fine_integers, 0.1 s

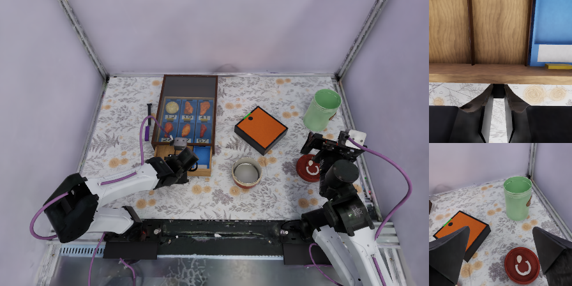R 226 -318 291, 98 -22 -3, -22 -97 -10, 87. L 200 153 56, 54 0 -84, -2 -100 -2, 14. Camera -174 -3 966, 49 3 -87, 1 -100 -2
22573,-31799,29149,21643,-3540,21333,8700,20022,15263,5587,-30013,361,-8881,1431

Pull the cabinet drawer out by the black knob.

22572,-31798,29159,21641,-3540,21338,8700,17249,15370,5673,-30160,265,-8727,0
